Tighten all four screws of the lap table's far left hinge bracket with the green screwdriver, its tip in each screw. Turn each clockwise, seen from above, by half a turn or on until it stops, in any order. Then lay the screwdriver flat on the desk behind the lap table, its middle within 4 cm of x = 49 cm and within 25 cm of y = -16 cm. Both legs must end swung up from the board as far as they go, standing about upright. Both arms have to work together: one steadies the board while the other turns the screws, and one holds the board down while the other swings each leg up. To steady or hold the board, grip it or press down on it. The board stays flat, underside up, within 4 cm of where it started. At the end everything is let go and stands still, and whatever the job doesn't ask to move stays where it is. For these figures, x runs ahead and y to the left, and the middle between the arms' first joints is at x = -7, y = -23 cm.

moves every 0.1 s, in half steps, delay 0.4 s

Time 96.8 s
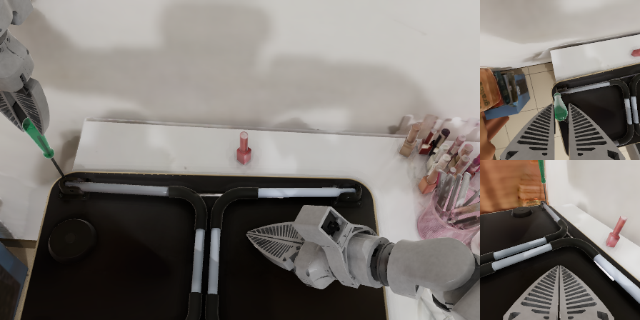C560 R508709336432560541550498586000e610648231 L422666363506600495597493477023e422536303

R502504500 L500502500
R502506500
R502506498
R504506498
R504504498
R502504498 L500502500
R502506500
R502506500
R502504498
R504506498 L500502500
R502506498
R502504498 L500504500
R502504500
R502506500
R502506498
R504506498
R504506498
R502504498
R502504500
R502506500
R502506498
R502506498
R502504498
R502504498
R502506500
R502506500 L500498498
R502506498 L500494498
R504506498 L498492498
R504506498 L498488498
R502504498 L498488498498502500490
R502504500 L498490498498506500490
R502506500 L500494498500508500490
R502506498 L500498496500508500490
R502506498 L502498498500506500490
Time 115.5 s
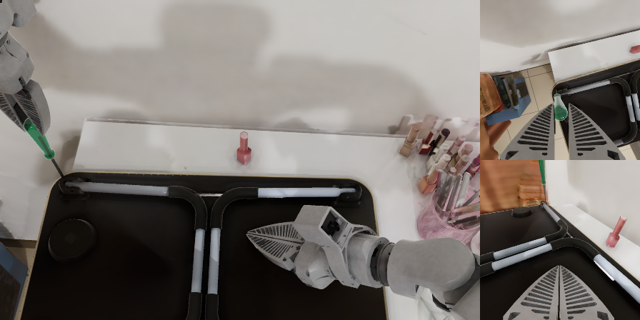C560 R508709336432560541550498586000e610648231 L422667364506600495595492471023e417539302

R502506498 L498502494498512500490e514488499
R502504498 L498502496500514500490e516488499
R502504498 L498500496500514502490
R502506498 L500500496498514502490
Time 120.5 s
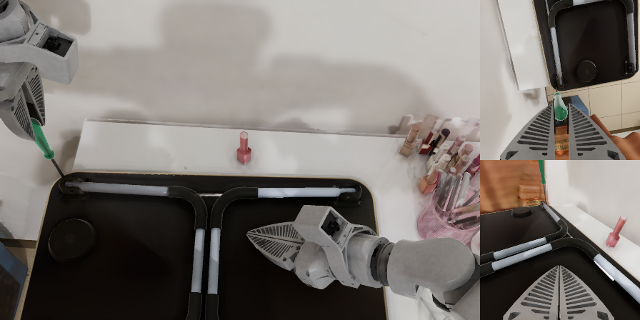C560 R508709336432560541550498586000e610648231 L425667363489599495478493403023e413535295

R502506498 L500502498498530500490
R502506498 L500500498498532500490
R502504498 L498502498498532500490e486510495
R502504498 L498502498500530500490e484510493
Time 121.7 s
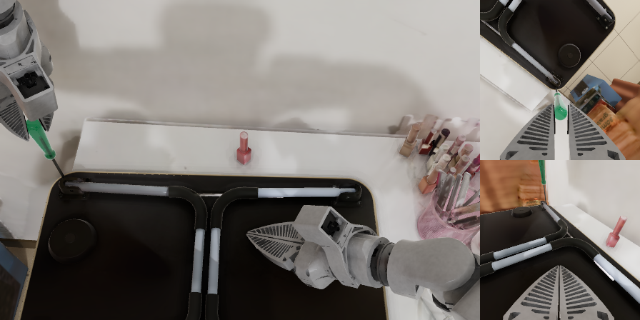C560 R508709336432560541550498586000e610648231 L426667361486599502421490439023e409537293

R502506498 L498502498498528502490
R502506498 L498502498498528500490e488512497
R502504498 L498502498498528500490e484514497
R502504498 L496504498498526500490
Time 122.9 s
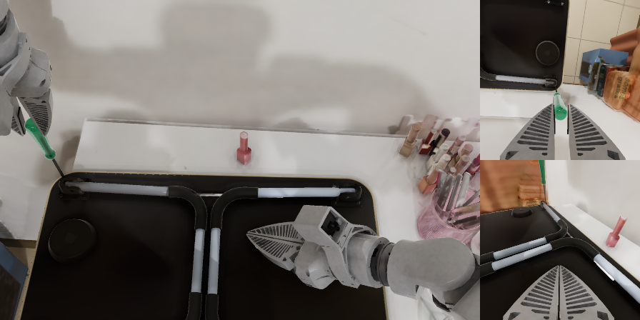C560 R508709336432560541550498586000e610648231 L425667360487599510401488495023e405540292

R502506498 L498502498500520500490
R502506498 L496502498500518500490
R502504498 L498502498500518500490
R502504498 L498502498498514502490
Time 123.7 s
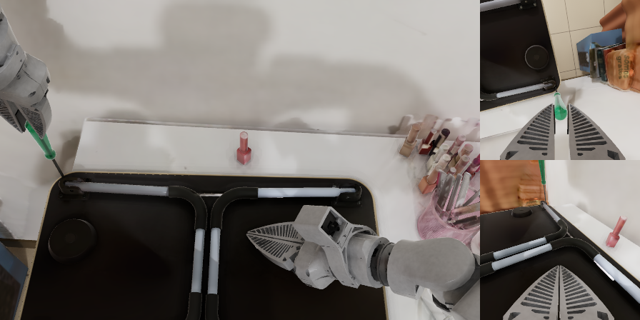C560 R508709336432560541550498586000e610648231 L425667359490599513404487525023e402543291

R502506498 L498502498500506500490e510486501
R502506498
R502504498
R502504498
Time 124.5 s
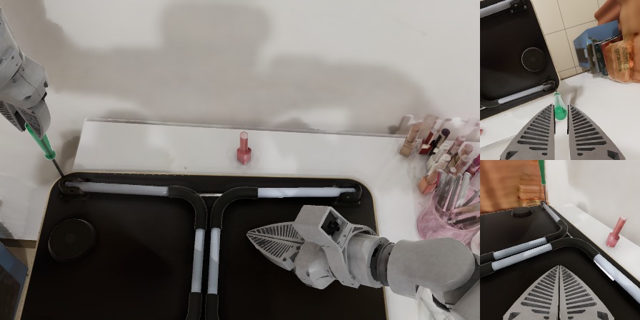C560 R508709336432560541550498586000e610648231 L424667359491599514407487534023e403541290

R502506498
R502506498
R502504498
R502504498
R502506498
R502506498
R502504498 L498492500
R502504498 L498480500
R502506498 L498466500e518472495
R502506498 L500456502e522464493
R502504498 L508448508502478500490
R502504498 L510450507502456500490
R502504498 L503464518506442502490
R502506498 L503480520506438502490
R502506498 L503488516506432502490e512494505
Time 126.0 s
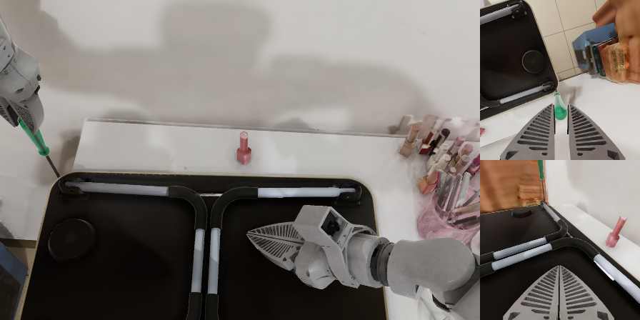C560 R508709336432560541550498586000e610648231 L424662358490599512406487532023e406536289

R502504498 L503490516506426502490e498504504
R502504498 L508498506504420498490
R502504498 L506500504502416498490
R502506498 L502500504502412500490
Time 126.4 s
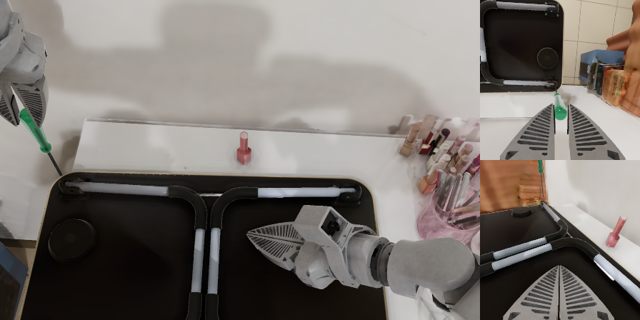C560 R508709336432560541550498586000e610648231 L426657359486599508401487493023e414530291

R502506498 L502500504504408502490
R502504498 L502500502502406502490e515502513
R502504498 L502500502502406502490e513506517
R502506498 L504502502502406500490
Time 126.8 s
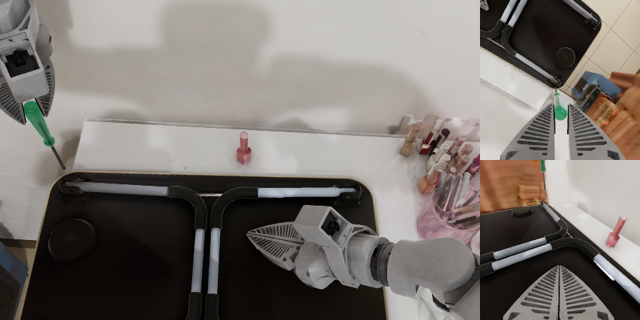C560 R508709336432560541550498586000e610648231 L429656361485599501420489441023e415530292

R502506498 L500500502502404502490
R502504498 L502500506502406502490
R502504498 L500500506502408502490
R502506498 L500502506502410502490
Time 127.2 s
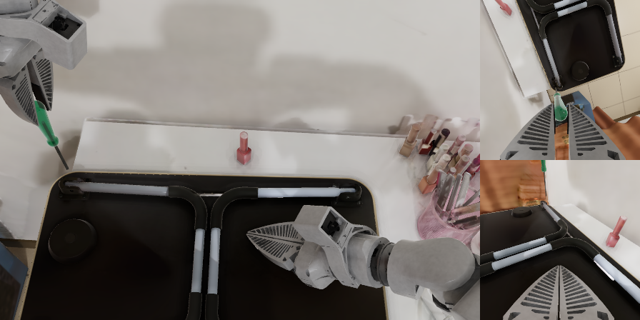C560 R508709336432560541550498586000e610648231 L430656362487599494465490407023e418529294

R502506498 L498502504502412502490
R502504498 L498502502502420502490
R502504498 L496502500500426502490
R502506498 L498504498498436502490
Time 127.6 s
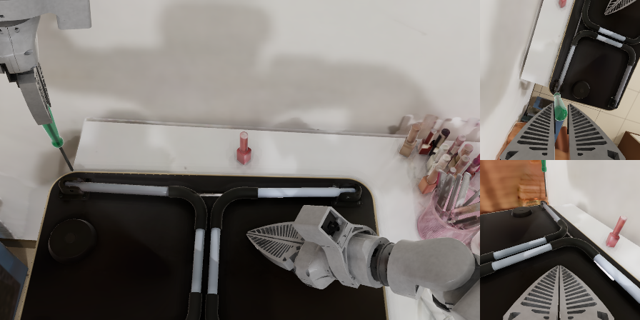C560 R508709336432560541550498586000e610648231 L431656364495599488536490407023e423531299

R502506498 L496506496498442502490
R502504498 L498506496498450502490e535494512
R502504498 L496496506502454504490
R502504498 L501488516504460504490
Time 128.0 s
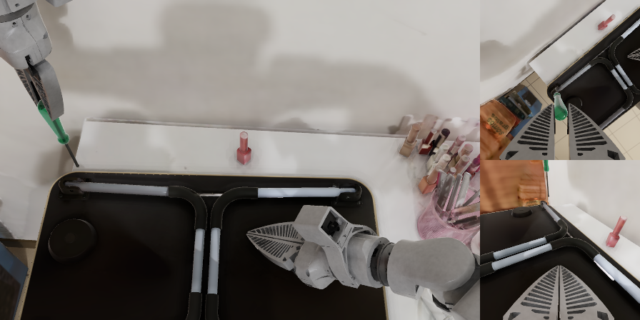C560 R508709336432560541550498586000e610648231 L432656365502599489578492439023e424535303

R502506498 L499494510502460502490
R502506498 L499496510502460502490e544484503
R502504498 L501494516504460504490e542482502
R502504498 L501498522504478504490
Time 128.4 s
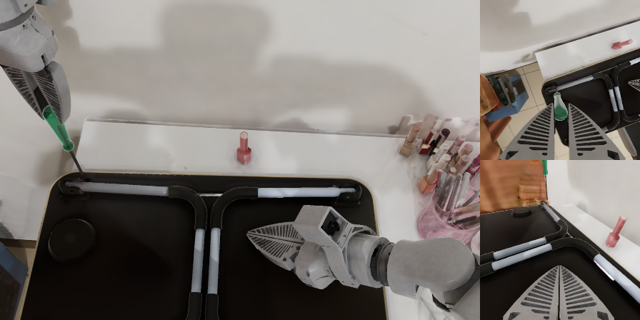C560 R508709336432560541550498586000e610648231 L433658363506599488595490469023e428536306

R502504498 L497510518504496504490
R502506498 L499522510
R502506498 L498526502
R502504498 L498524500e476516503
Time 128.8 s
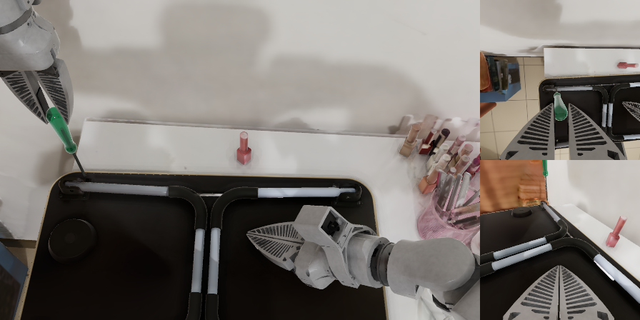C560 R508709336432560541550498586000e610648231 L433659363509599490600491496023e434535307

R502504498 L496520498e472516502
R502506498 L498514494
R502506498 L500508494
R502504498 L502504498
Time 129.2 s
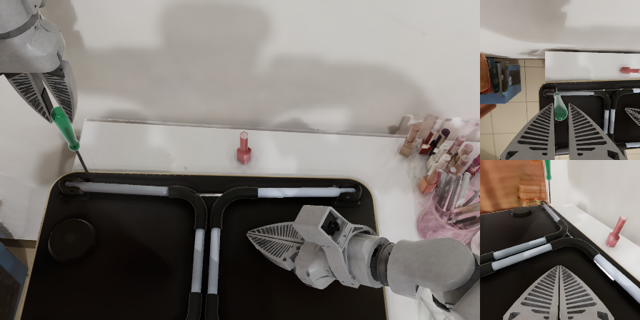C560 R508709336432560541550498586000e610648231 L433662366507599492600492496023e434536308

R502504498
R502506498
R502506498 Le490506501
R502504498 Le490506501
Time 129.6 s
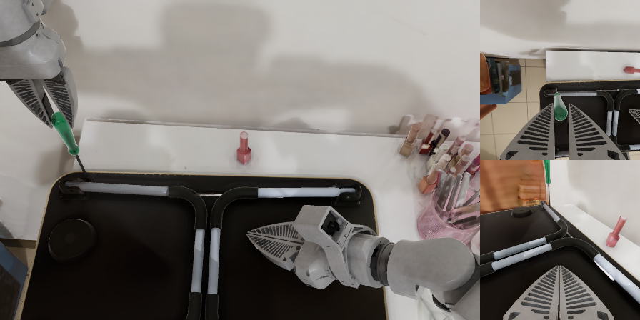C560 R508709336432560541550498586000e610648231 L433665365507599492600492496023e431538308

R502504498
R502506498
R502506498
R502504498
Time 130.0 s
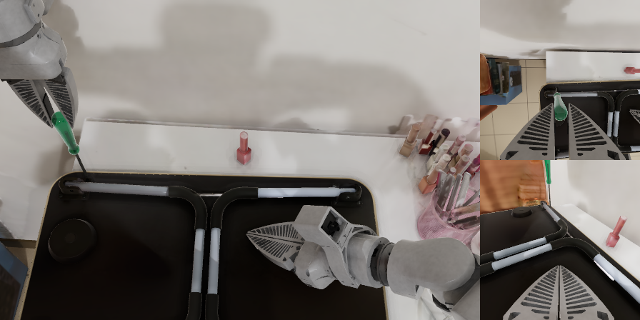C560 R508709336432560541550498586000e610648231 L433665365507599492600493496023e430538308

R502504498
R502506498
R502506498
R502504498
R502504498
R502506498
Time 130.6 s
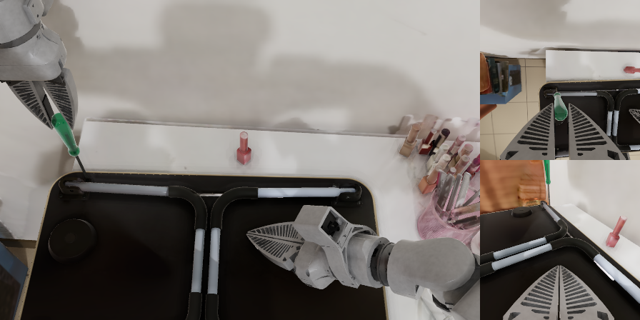C560 R508709336432560541550498586000e610648231 L433665365507599492600492497023e429538308

R502506498 L500500498
R502504498 L500500496
R502504498
R502506498 L498500498
R502506498
R502504498
R502504498 L496502502
R502506498 L496502502
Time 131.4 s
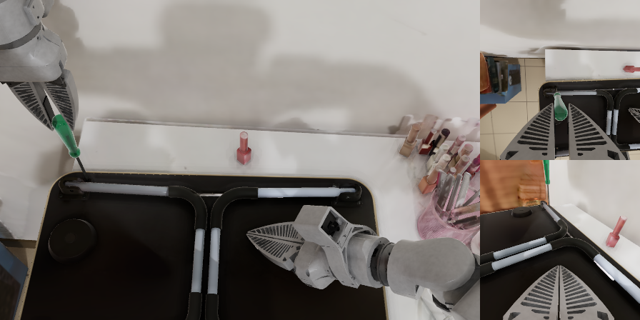C560 R508709336432560541550498586000e610648231 L433665364508599491600492496023e429538307

R502506498 L498502502e488506499
R502504498 L498502500e488506499
R502504498 L504504496
R502506498 L500504496
R502506498
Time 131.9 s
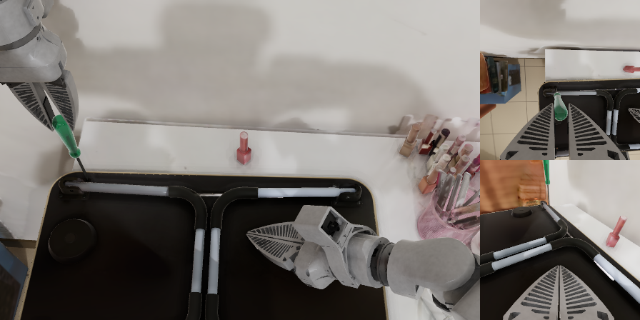C560 R508709336432560541550498586000e610648231 L433665364508599492600492497023e429538307

R502504498
R502504498
R502506498
R502506498 L500502500
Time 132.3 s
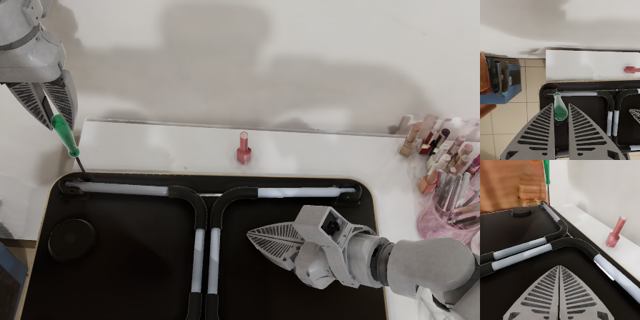C560 R508709336432560541550498586000e610648231 L432666364508599492600492497023e427539307

R502504498
R502504498
R502506498
R502506498
R502504498
R502504498 L500502500
R502506498
R502506498
R502504498
R502504498 L500502502
R502506498
R502506498 L500504500
R502504498
R502504498
R502504498
R502506498
R502506498
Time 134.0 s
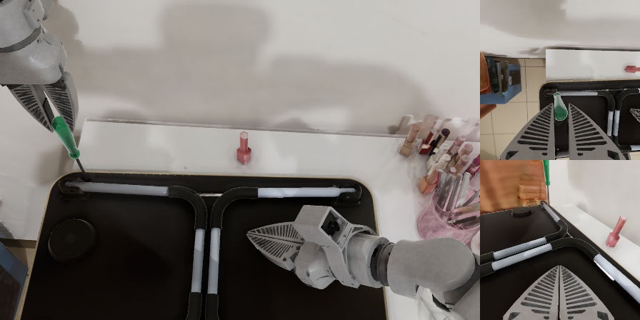C560 R508709336432560541550498586000e610648231 L433666364507599492600492496023e427539307

R502504498
R502504498
R502506498
R502506498
R502504498
R502504498
R502506498
R502506498
R502504498
R502504498 L500500500500502500490
R502506498 L500500500500506500490
R502506498 L500500500500510500490
R502504498 L500500500498512500490
R502504498 L500500500498514500490
R502506498 L500500498500514500490
R502506498 L500500498500514500490
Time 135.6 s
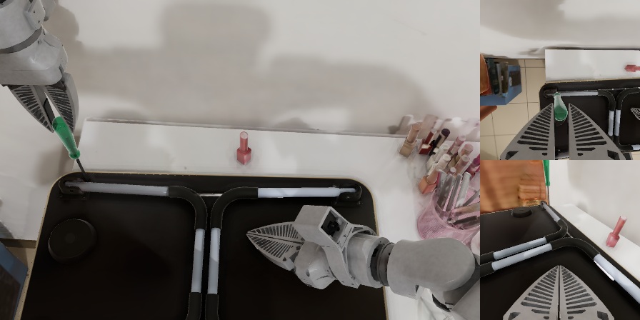C560 R508709336432560541550498586000e610648231 L433667364507599492600492494023e427539307

R502504498 L500500496498514500490e512496503
R502504498 L500500496498514500490e518494505
R502506498 L500500498500514500490
R502506498 L500500498500514500490
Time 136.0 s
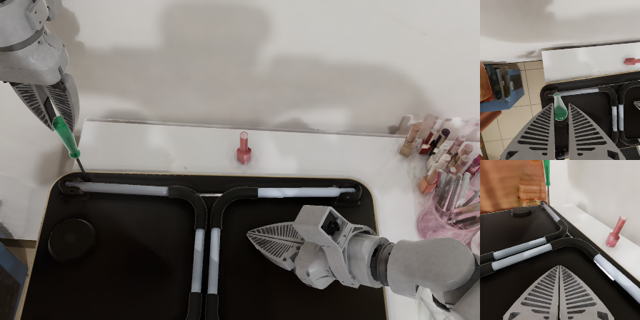C560 R508709336432560541550498586000e610648231 L433667365506599491598492484023e426540308

R502504498 L500500498498512500490e518492503
R502504498 L500500498498512500490e526488502
R502506498 L502498500500512502490
R502506498 L502500500500514502490
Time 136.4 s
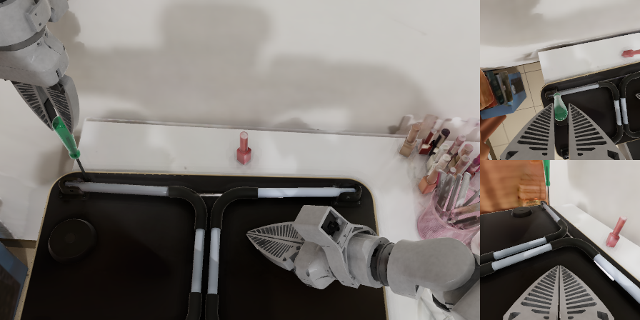C560 R508709336432560541550498586000e610648231 L433667365505599490596492475023e428540308

R502504498 L500500500500514500490
R502504498 L498500498500512500490e518490499
R502506498 L498500498500512500490e522488501
R502506498 L502498502500514502490
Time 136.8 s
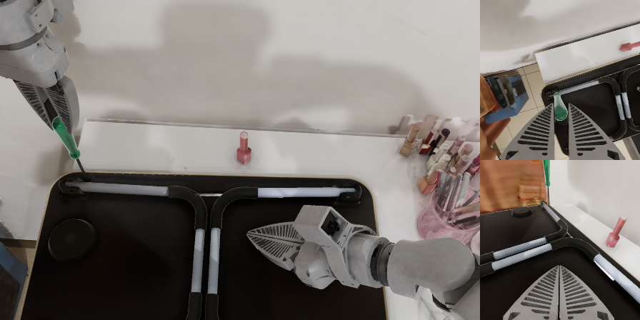C560 R508709336432560541550498586000e610648231 L433667365504599489594492467023e430538308

R502504498 L500500500500514502490
R502504498 L500500500500514500490
R502506498 L500500500500514500490
R502506498 L500500500500514500490
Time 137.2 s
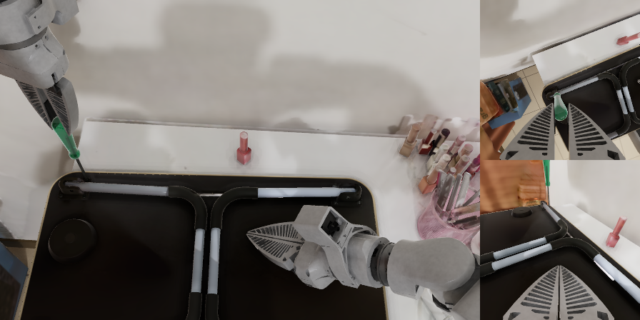C560 R508709336432560541550498586000e610648231 L433667365504599489591492459023e432537308

R502504498 L500500500500514500490
R502504498 L500500500500514500490
R502506498 L500500500500516500490
R502506498 L500500500500516502490
